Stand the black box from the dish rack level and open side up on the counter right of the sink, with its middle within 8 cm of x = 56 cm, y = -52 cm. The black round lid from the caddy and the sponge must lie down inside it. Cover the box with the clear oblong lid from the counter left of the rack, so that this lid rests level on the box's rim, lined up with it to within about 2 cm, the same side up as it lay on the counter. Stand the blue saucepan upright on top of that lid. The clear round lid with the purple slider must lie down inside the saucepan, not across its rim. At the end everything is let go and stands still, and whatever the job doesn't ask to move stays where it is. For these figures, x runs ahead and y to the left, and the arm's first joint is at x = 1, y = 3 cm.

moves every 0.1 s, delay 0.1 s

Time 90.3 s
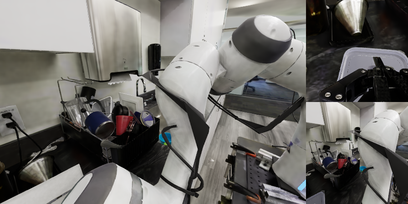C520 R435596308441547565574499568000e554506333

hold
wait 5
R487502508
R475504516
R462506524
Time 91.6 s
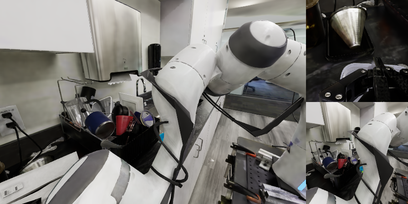C520 R427595317441546566575501566000e553508334

R458517516501497498500
R465524512501498499500
R471531508
R477533504502498499500
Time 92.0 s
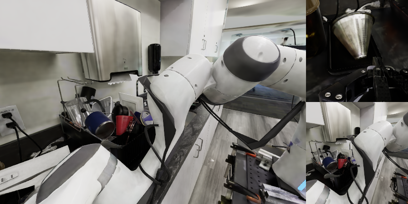C520 R418597322441547565574502567000e552516333

R483534503503498499500
R488532502503498499500
R491529501502498499500
R495521499502498499500
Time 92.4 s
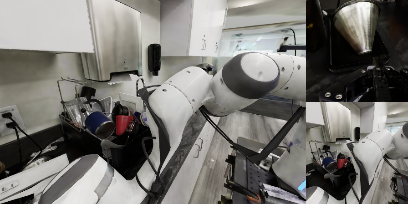C520 R416604323441547565574502567000e552523329

R498515498502498499500
R504510490502498499500
R511510483
R519510472e500491490
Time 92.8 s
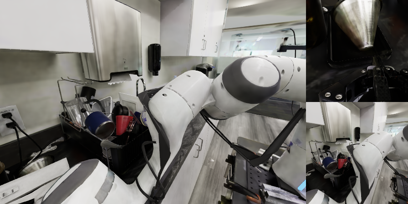C520 R416606321440547565574502567000e552525328

R527510465e500486488
R532510461
R536510460
R536509461
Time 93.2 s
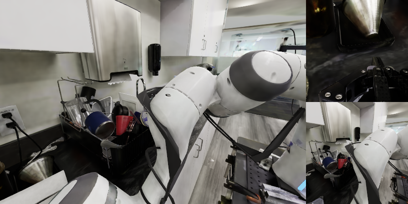C520 R421606311439546564573502568000e552521325

R536509463
R532499471
R528490478
R532481481496500502500
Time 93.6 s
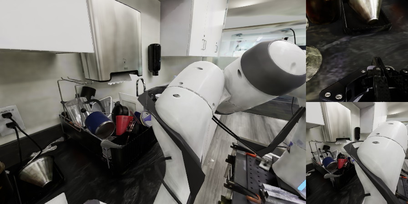C520 R430606299439546564573501568000e553517322

R537474483492500507500
R544477482488499512500
R549483483486499515500
R541489488489498512500
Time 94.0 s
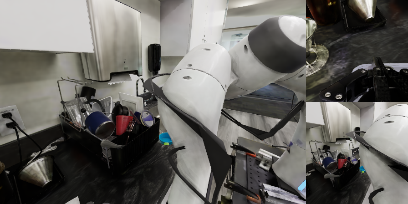C520 R438600293436547561573513567000e554507324

R541491487489497514500
R541490484487497516500
R533490485489497514500
R535488481488497515500
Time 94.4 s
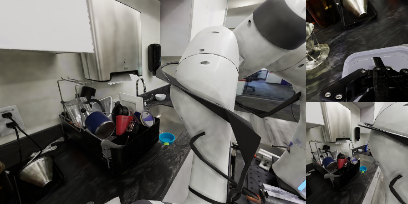C520 R450599289430545555570531564000e556497328

R536486479487497517500
R529486481489497514500
R532486478488497515500
R533484476486497517500
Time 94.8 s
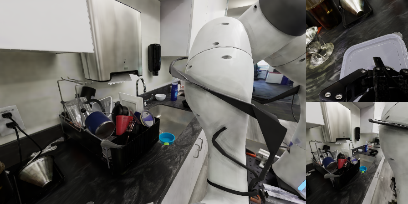C520 R460598285423541550564547560000e558492330

R526485479488497515500
R530485477487497516500e506487495
R532485475486497518500e505489492
R524485477488497515500
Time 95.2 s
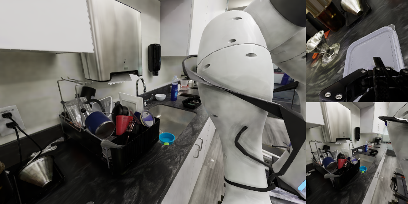C520 R470597282418536545557563553000e559488330

R525488472488499517500
R525490468486501519500
R524495464485504522500
R524501461484506523500
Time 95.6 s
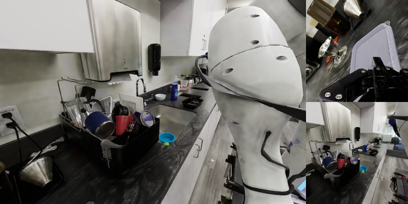C520 R479595278414527543546577544000e560488326

R520510461484508523500
R516517462485510522500
R509523464485513521500
R505528465485515520500
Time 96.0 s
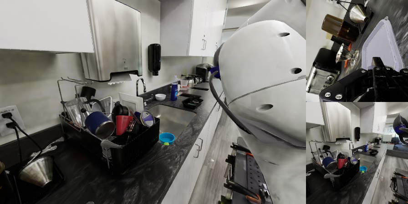C520 R488595270412514546530591528000e558495317

R500525473489512514500
R500526476490512512500
R500524480491512511500
R500521482492513511500
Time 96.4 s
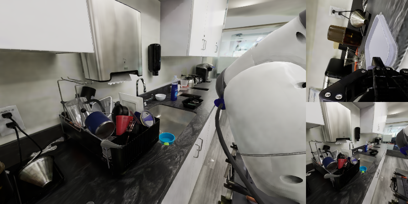C520 R491599263416506553517597515000e557507307

R500518484494510508500
R502518485495510507500
R502517487495509506500
R503517489495509506500
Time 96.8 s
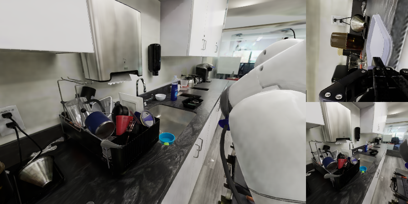C520 R491602260419502559508599507000e558515302

R503517489496509505500
R505517489496509505500
R505517489496509505500e512528476
R505515491497508503500e511523478
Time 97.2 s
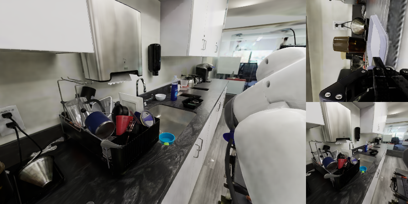C520 R492604258422500562502600503000e559520298

R504513493498507502500
R502510495499506501500
R501509498500505500500
R501509499501504500500
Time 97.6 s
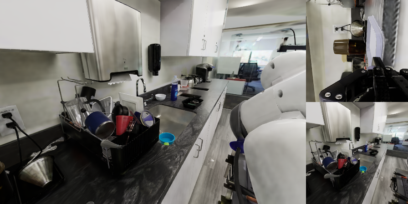C520 R492605256424500565500600499000e561523294

R502510499501504499500
R502508499501503499500
R501505499
R499501499
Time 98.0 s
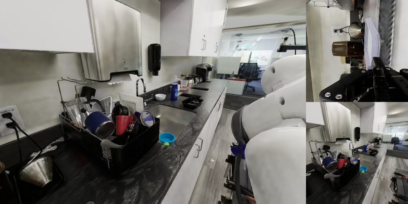C520 R493607256425500566500600500000e561525293

R497499500
R497497500
R498497500
hold
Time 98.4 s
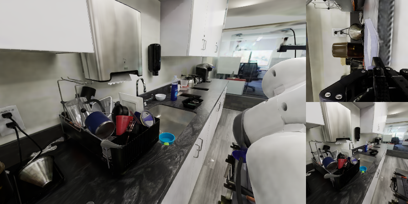C520 R493608256426500568499600500000e562526293

hold
hold
hold
hold
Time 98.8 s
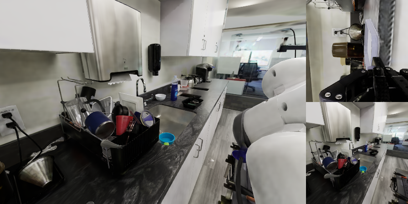C520 R493607256426500568500600500000e562526293

hold
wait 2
R495501500500501500540
R490502500500502500540
R485503499500504500540
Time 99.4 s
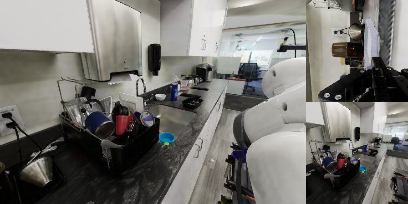C520 R493607256427500568500600500007e562526292

R481505498499505500537
R479508496499505500528
R480512494499505500518e513516481
R480513492499505500509e515518478
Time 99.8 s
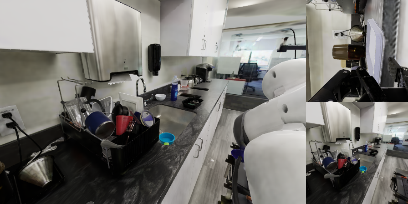C520 R488606257429500571500600500045e562527292

R480513492500505501500
R479511491500504501500
R479511493500505501500
R478512496500505501500
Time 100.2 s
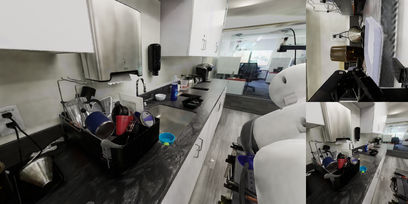C520 R484607255432501574501600500050e565530288

R477512499500505501500
R478511504500503501500e515519484
R480510507e511512488
R482507508
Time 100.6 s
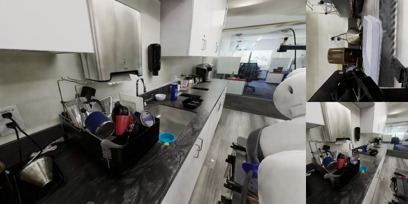C520 R479609256436501577502600500050e567534286

R486503503
R488501502
R489501501
R489501502
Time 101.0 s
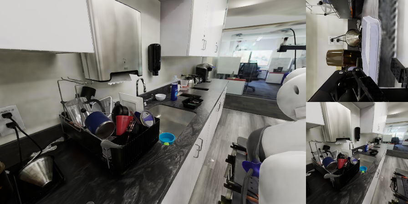C520 R476610259437501577501600500050e567535285

R488501504e503498495
R487501505e503497495
R487500504
R490498500499498502500
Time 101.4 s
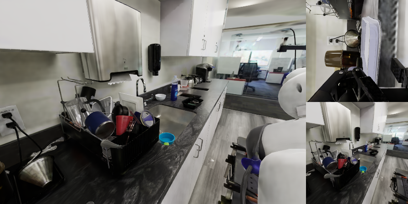C520 R474611261437501578502600501050e567534285

R493499497499498503500
R495500495499498503500
R495500495499498502500
R495500496499498502500
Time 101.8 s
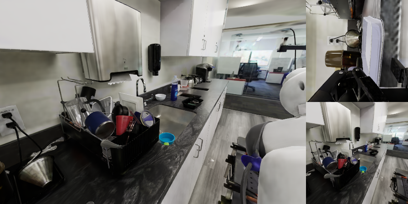C520 R473610262437500577502600501050e567534285

R495500497
R497500498
R498500499
hold
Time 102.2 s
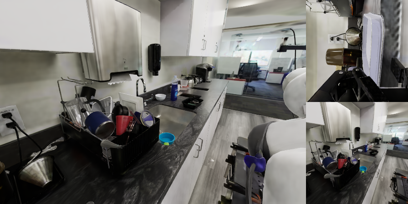C520 R472610261436500576501600501050e568534284

hold
hold
hold
R501501501500500500460
R501501501500500500460
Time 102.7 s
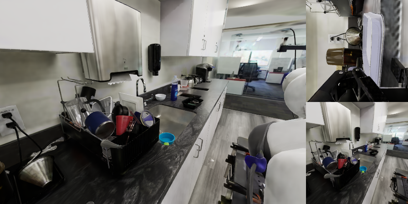C520 R472610261435500576500600500048e568534284

R501501501500500500460
R501501500500500500463
R501501500500500500473
R501501501500500500483
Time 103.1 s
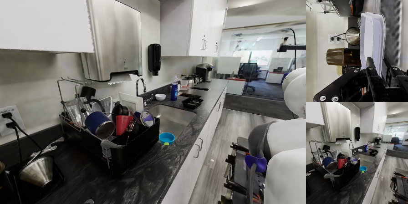C520 R472610261435500576500600500017e568534284

R500501501500500500484
R501501501500500500484
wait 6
R514485502501501501490
R527469503502502501490
R540468505504503502490
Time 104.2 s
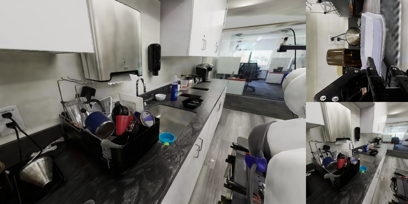C520 R473610261436499577499600500016e568533284

R548470506504503502490
R551477507504502503490
R539483507503501502490
R538485509504501503490
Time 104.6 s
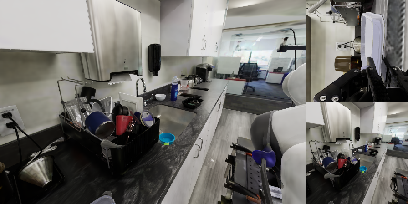C520 R486605262439495579497600504016e567526284

R539485510504502503490
R545484511504503503490
R536485507503502503490
R536483508503502503490
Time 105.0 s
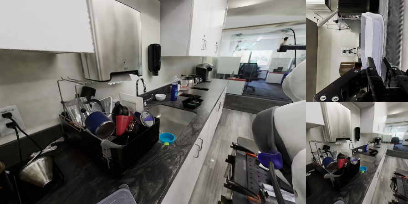C520 R498604265440490580495600508016e567524284

R538480510503502503490
R543478512503502503490
R534480509502501502490
R531476512502501502490
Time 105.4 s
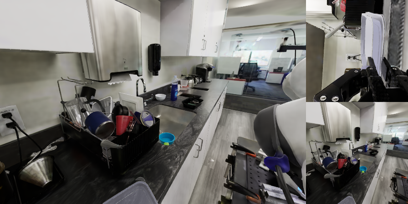C520 R509602268442486581493599512016e567522284

R530471517502502503490
R533467522503502503490
R525471517502501502490
R524462524
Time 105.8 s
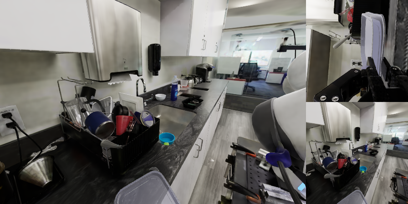C520 R518598273445482581491598515016e566519285

R524451533501500502490
R520439543
R514431548e495427540
R507427551e501419544
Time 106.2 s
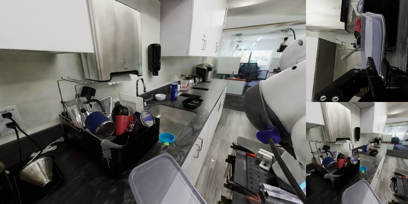C520 R526589282447480582490598517016e563510291

R503424552500497500490
R501425551499496500490
R501428551498496499490
R501429551497496499490
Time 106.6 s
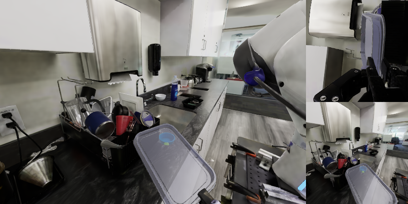C520 R527570298447479582489598518016e563491304

R501430551498495499490
R501429550499495498490
R500428549500495498490
R501426548501496498490
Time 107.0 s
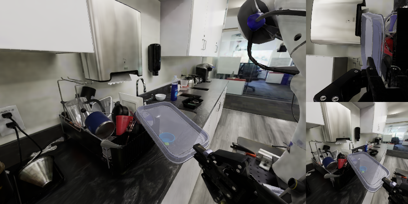C520 R527553314447482583488598514016e573470318

R501424547502496498490e640410499
R501422546503496499490e693425451
R501435530505495500490e666447443
R500422532508495503490e688474421
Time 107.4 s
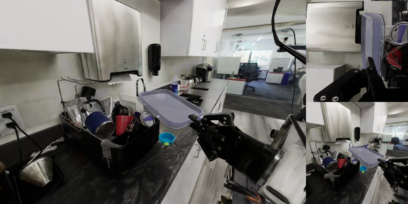C520 R528543329446491584494600507016e598450324

R498422520510495507490
R495421511511496511490e623500443
R495412516510496511490
R497420523507496505490
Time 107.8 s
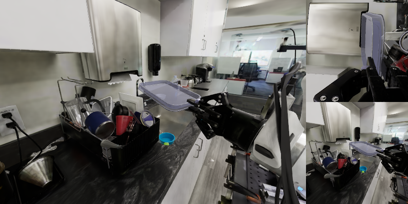C520 R528532337445489582493599509016e630443312

R499441519505496502490
R500456507505496501490
R499473494505495500490
R496484489504495499490
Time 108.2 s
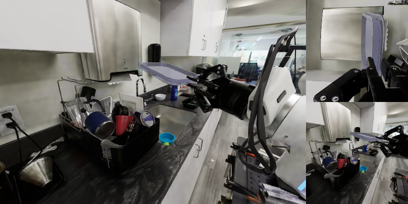C520 R529518345446485582489599511016e652446305

R494490489503496498490
R493491489503497498490
R493492490503497499490
R494494492502498499490
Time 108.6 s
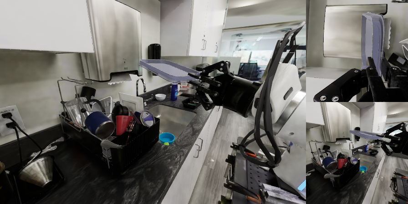C520 R529516344444483581489599513016e656448304

R495496495
R497498497
R498499499
R499500500
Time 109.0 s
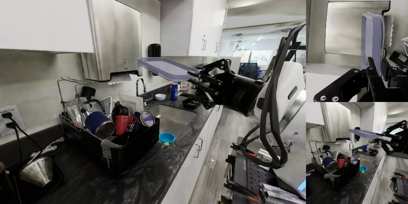C520 R528514343442482580490598514016e657448304

R499500500
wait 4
R498502503498501500490e495498501
R492504510495504499490e485494505
R483506523490508499490e468488511
R473511540485514498490e447482519
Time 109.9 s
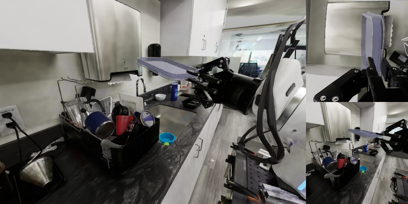C520 R527514344443484581490599512016e655447305

R463517563481521498490e426479530
R458525590478527498490e407479543
R460534619476533498490e394484558
R470532593482526498490e415490550
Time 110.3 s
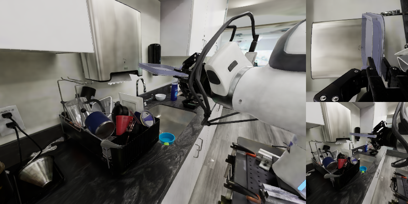C520 R520515362460499592490599497016e642443311

R480540612484529498490e412499560
R496548633486534498490e413509570
R501537604491527499490e433511556
R518546629493532497490e430520567
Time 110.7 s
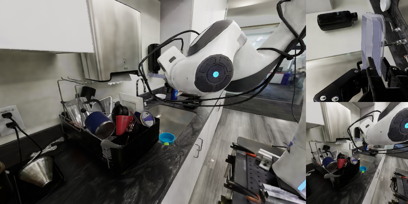C520 R517524399490517598488598482016e620442327

R542555645495536496490e432531577
R536544611497529496490e448527562
R557551626498532495490e450536571
R578554628500533493490e456544574
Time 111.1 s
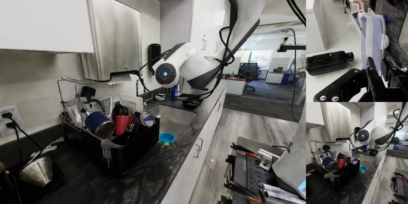C520 R530537439522524595484597480016e605447346

R561540593501525494490e467536556
R576542595502526492490e471542560
R584540587504525491490e476545558
R591536582505525489490e480547556
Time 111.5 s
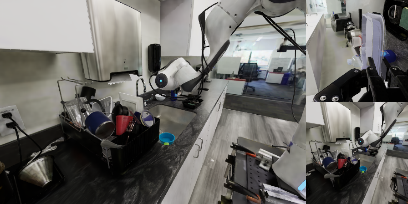C520 R555549473549522584484597484016e597457363

R584532569505522490490e485545550
R558524546504515492490e488536537
R525514522503509494490e490524521
R501506505502504496490
